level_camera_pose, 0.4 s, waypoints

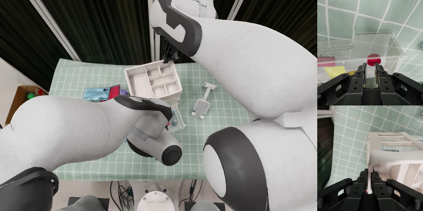R 37 602 462, -26 96 -8, 29 0 -96, 5. L -30 800 215, -23 84 50, -96 -10 -27, 16. Camera 848, 1 93 38, 100 -1 0
R509650366474596492529500404005 L492700304477584550404490473016

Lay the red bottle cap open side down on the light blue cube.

R509650365474596492528500404000 L493703304477584549404489473016
